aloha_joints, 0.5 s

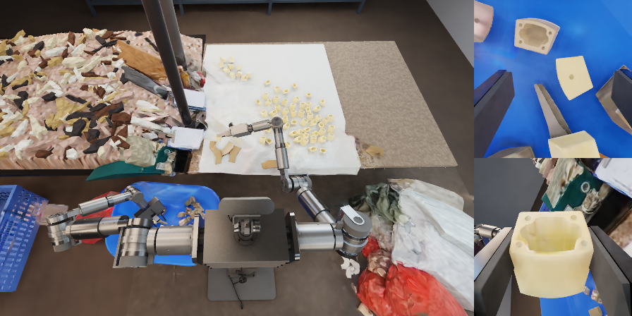R joints 154 -109 -76 -43 54 94 -12, 546 103 473, -8 96 -25, 46 -19 -86, 34. L joints -91 -15 145 -123 -72 59 95, 189 478 101, -33 -29 -90, -71 71 3, 52. Camera -151 29 1518, 47 -1 -88, -2 -100 0
[-1.582, -0.261, 2.532, -2.140, -1.254, 1.029, 1.663, 0.65, 2.688, -1.899, -1.325, -0.750, 0.945, 1.640, -0.206, 0.43]

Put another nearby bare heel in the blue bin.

[-1.603, -0.434, 2.570, -2.142, -1.304, 0.707, 1.639, 0.66, 2.688, -1.899, -1.325, -0.750, 0.945, 1.640, -0.206, 0.28]
